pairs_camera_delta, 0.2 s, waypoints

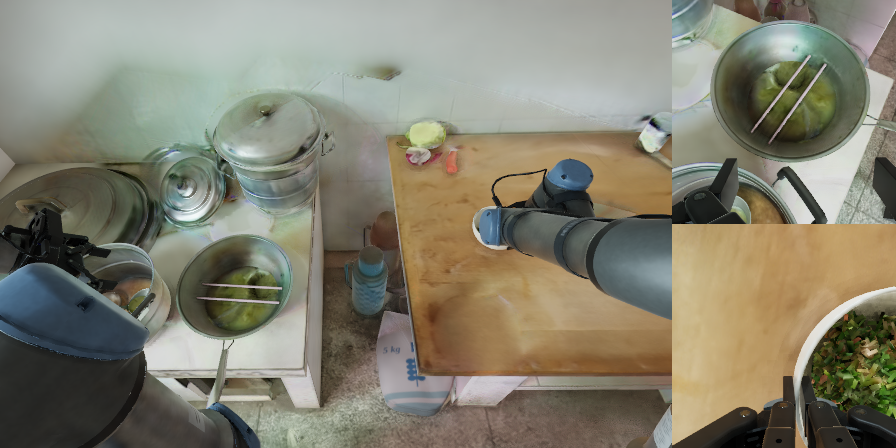R 481 57 1018, 0 52 86, -25 -83 50, 6. L -482 98 800, 56 25 79, 49 66 -56, 88. Camera 1011, -3 -63 -77

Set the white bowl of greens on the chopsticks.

R: position x=-3 y=-8 z=-9 grip=-6 | L: position x=+0 y=+0 z=+0 grip=-1
